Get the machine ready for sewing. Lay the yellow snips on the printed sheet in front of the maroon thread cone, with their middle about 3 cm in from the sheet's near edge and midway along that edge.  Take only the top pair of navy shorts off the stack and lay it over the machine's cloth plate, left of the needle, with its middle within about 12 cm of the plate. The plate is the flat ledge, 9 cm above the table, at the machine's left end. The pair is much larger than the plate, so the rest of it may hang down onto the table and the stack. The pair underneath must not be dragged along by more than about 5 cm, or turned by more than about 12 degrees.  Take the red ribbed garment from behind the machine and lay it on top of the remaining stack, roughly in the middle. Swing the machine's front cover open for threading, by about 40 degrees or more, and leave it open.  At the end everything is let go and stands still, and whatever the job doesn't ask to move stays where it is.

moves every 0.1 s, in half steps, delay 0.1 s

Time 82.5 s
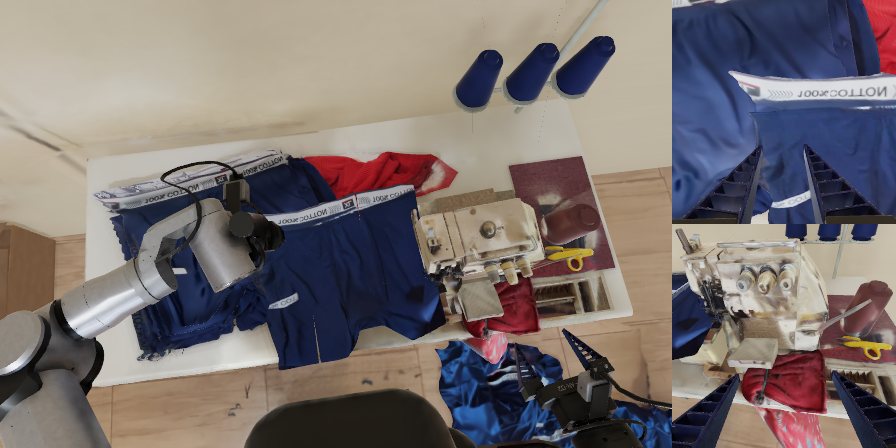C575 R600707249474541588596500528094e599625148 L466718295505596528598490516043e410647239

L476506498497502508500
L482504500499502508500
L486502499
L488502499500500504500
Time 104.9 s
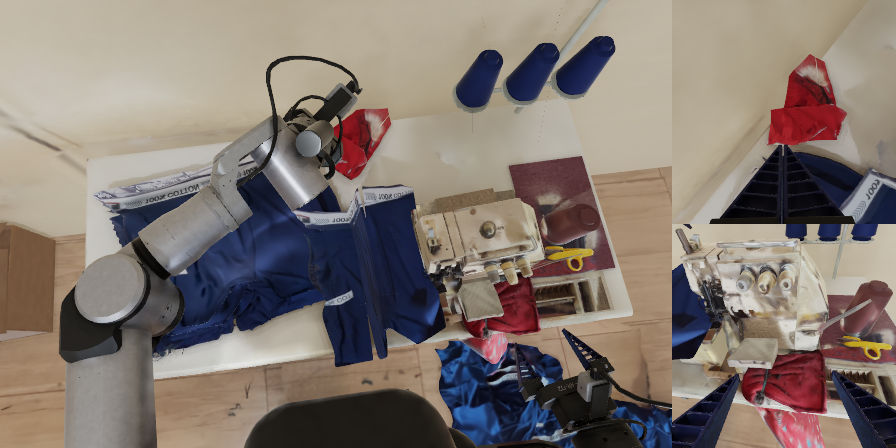C575 R600707249474541588596500528094e599625148 L498695346519577560577526442006e443634256

L496532502496474476500
L500530502496474476505
L498532500496474476500
L500530500496474476506
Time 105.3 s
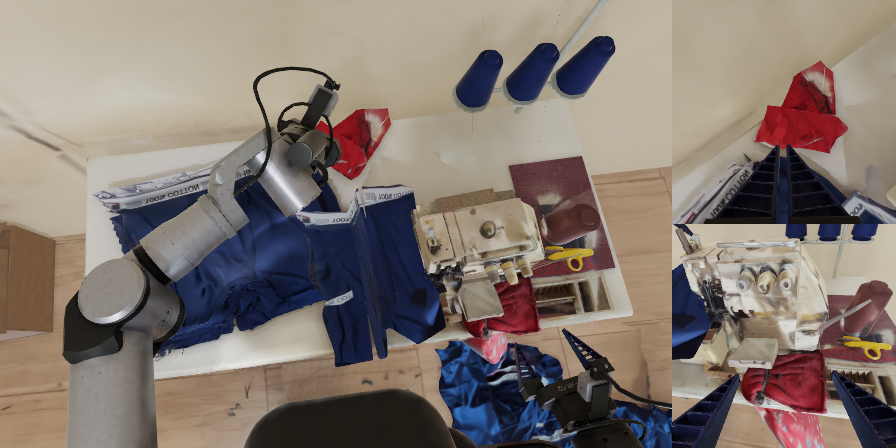C575 R600707249474541588596500528094e599625148 L497701347520575563591510459010e441639255

L498532500496474476500
L500530500496474476506
L498532500496472476500
L500530500496472476505
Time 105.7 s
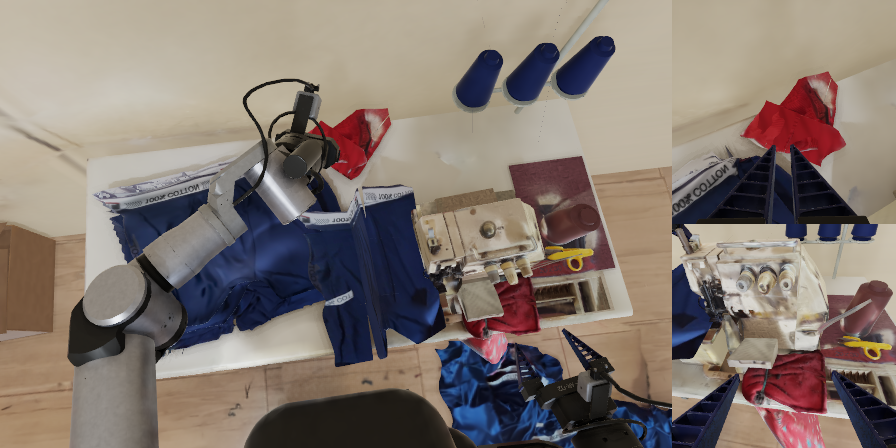C575 R600707249474541588596500528094e599625148 L496707348520573566597492479018e440644253

L498532500496474476500
L496530500496474476505
L496532500496474476500
L498530500496474476506e510538485
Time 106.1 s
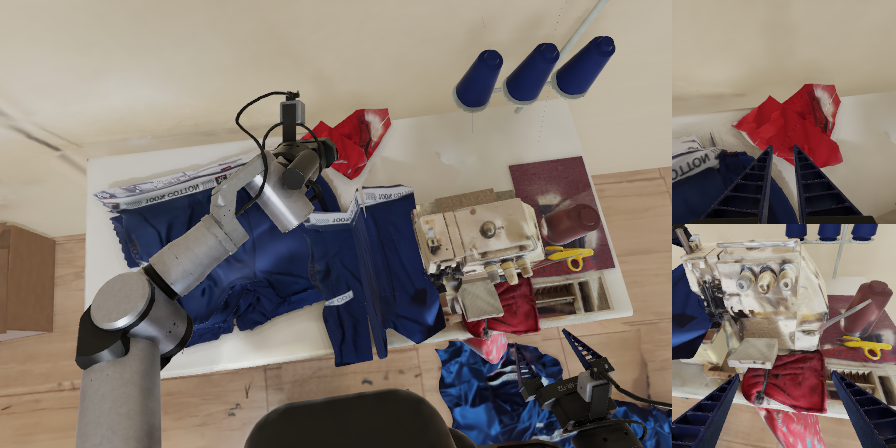C575 R600707249474541588596500528094e599625148 L495712349520570569596473499024e440650251

L498532500496472476505
L498534500494472475506
L498532500496474476500
L496528500496474478506
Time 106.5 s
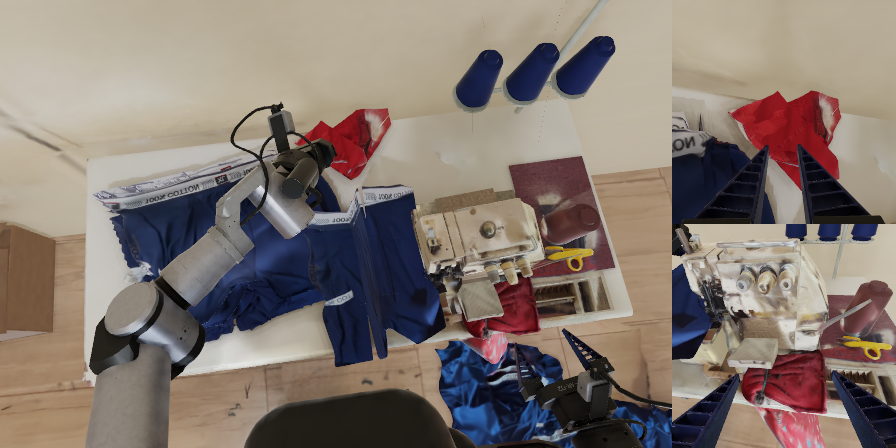C575 R600707249474541588596500528094e599625148 L494717349518568571588456519031e442657249

L498528498496478482500
L500522500497484486500
L500514498499492492500
L498512498499494494500
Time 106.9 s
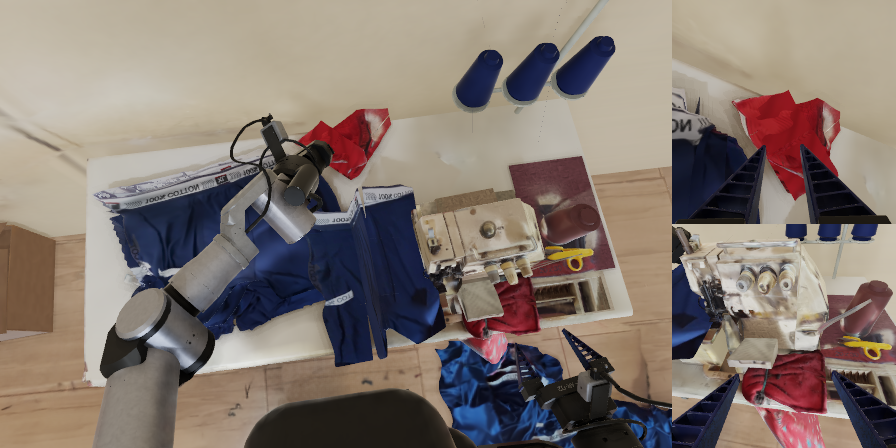C575 R600707249474541588596500528094e599625148 L494722350516567572578447532036e444661247

L500512498499492492500
L500514498499490492500
L500516500497490492500e504498502
L500514500497490490500e502496502
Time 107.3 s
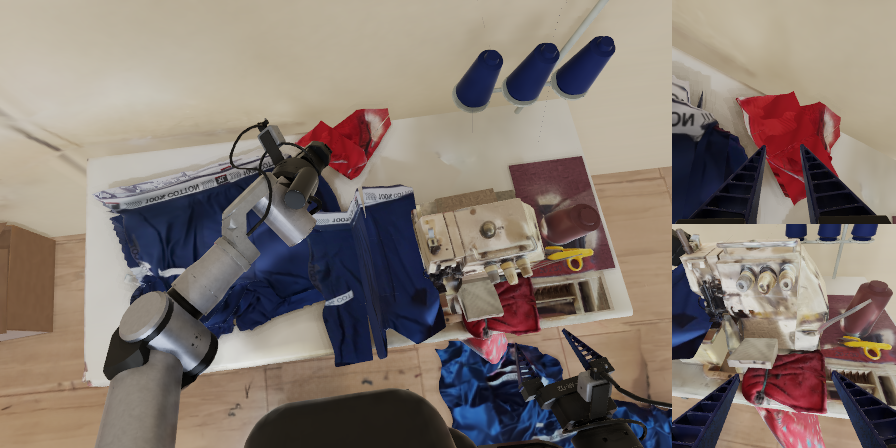C575 R600707249474541588596500528094e599625148 L493724350515567573573442537036e445662246

L498510500499494494500
L498508498
L498506498
L500504498
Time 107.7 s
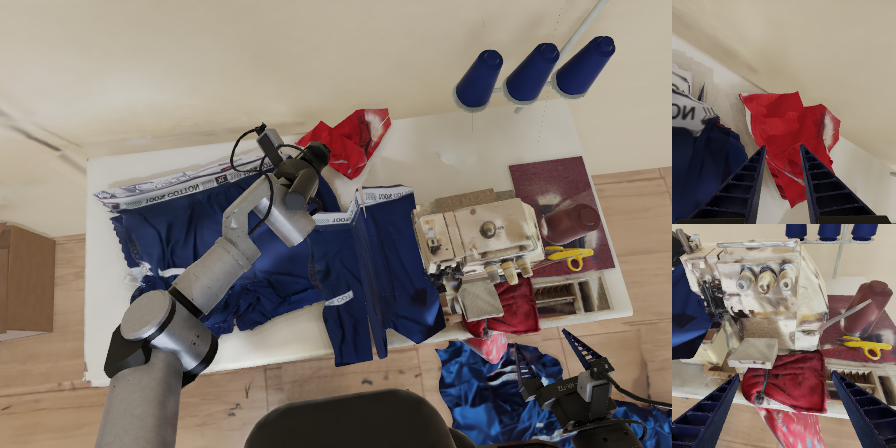C575 R600707249474541588596500528094e599625148 L493725350515567573569440541036e445661246

L500504498
L500504498
L500504498
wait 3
L502504500
L502508502
L502510502
L500508504
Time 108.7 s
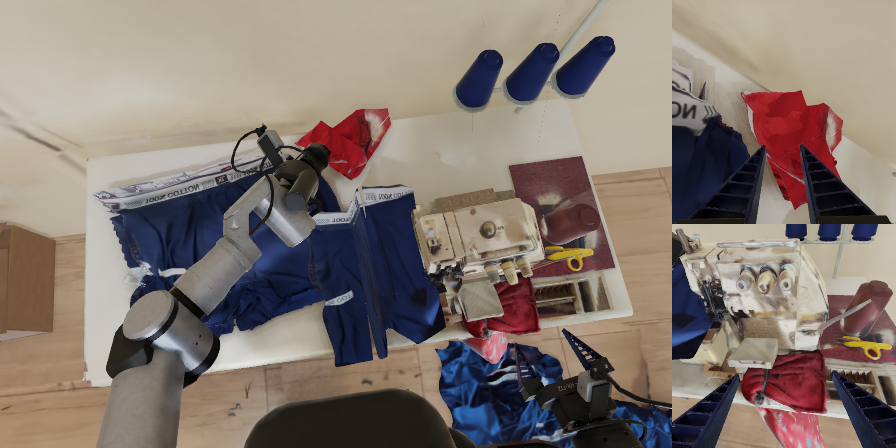C575 R600707249474541588596500528094e599625148 L493727350515567573569440541036e446662246

L502506504
L502506504
L502508504
L500506504
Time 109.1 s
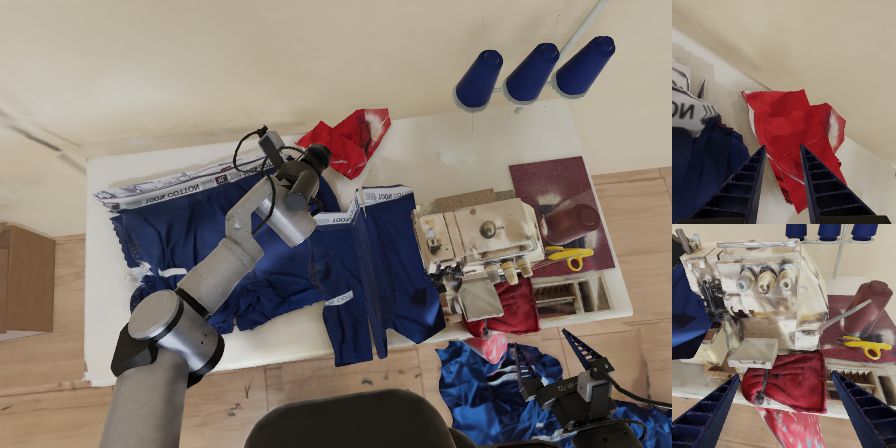C575 R600707249474541588596500528094e599625148 L493728351515567573569440541036e448662246

L500506504
L502508504
L502508504e507488507
L500506504e503488508
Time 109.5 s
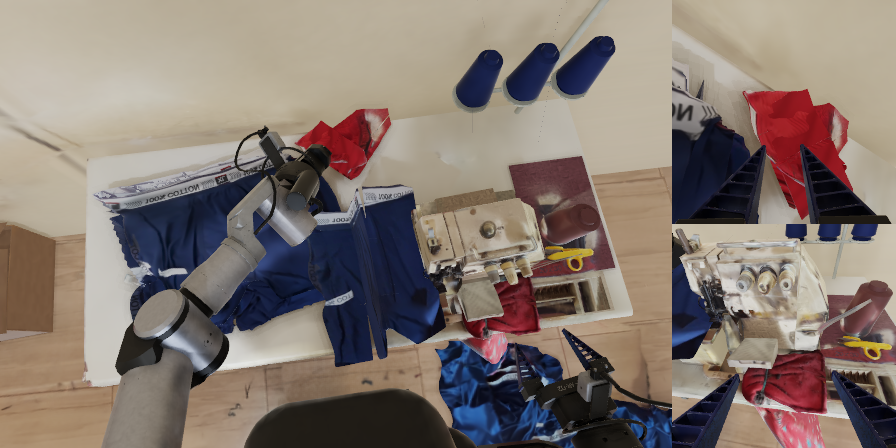C575 R600707249474541588596500528094e599625148 L494730351515567573568440541036e450662246

L495504506
L496508504
L500506502
L502506502
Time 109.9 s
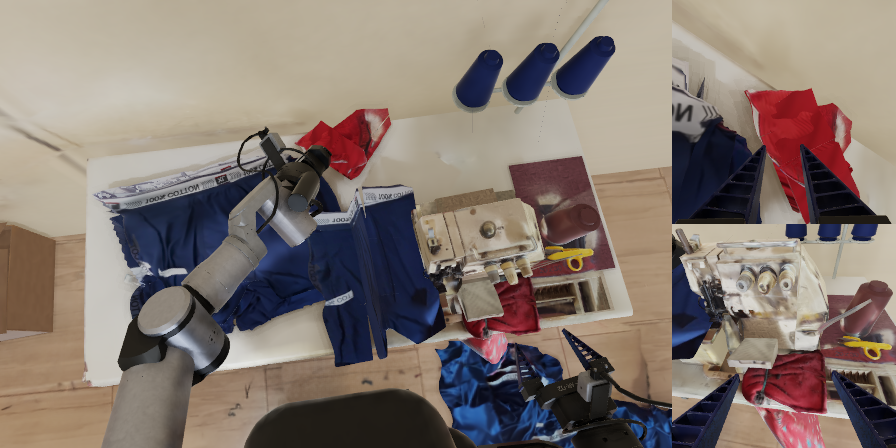C575 R600707249474541588596500528094e599625148 L494732351515567573569440541036e451660247

L500508504
L502506502
L498506502502498500464
L500508502502500500464
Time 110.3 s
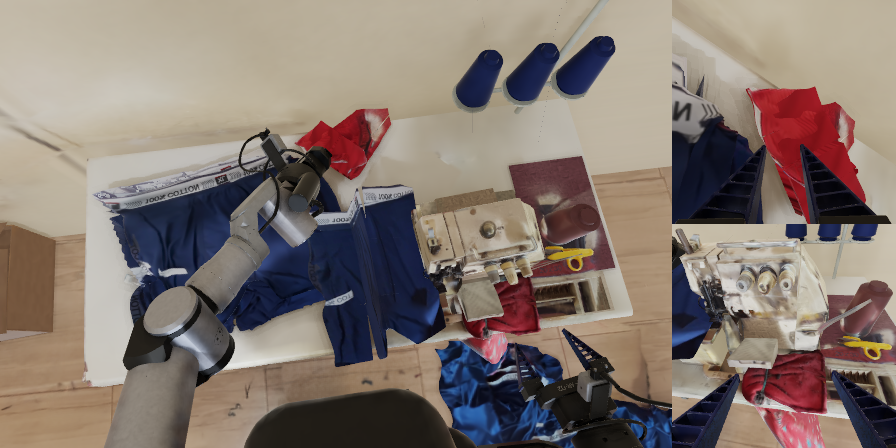C575 R600707249474541588596500528094e599625148 L494734352515567573569440541029e453660247

L500512500500500500479e510492503
L498510502
L498502504
hold
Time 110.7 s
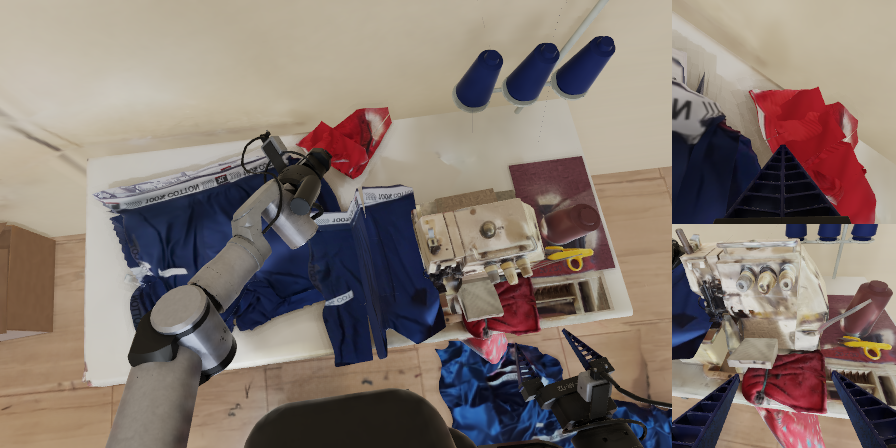C575 R600707249474541588596500528094e599625148 L494736352515566573568440541000e455660247

hold
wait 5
L500496498500500500518
L500492498500500500518
L498492496500500500512
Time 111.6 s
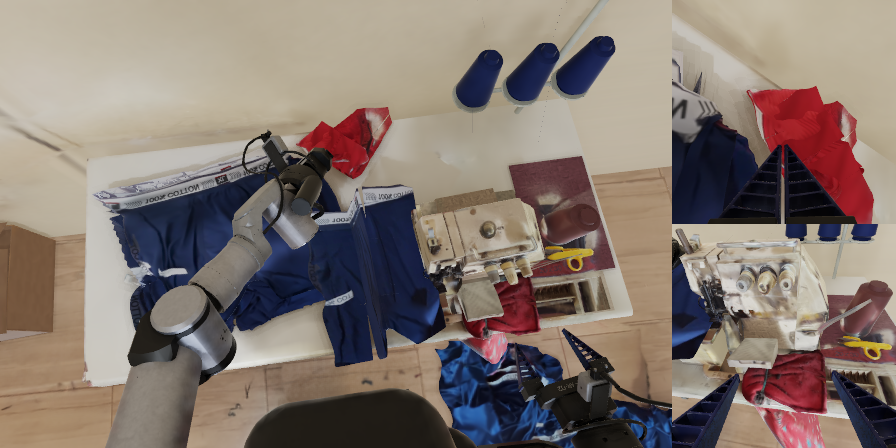C575 R600707249474541588596500528094e599625148 L494735352515566573569440540011e454660248

L498492496
L500492496500500500523
L500492496500500500523
L498496498498500500511
